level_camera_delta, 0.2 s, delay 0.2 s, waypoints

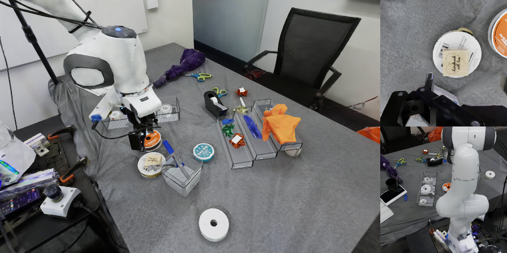R -160 481 453, -1 100 0, 14 0 99, 88. Camera 606, -3 68 74, 100 4 0

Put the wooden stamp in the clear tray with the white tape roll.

R509506494500499499500
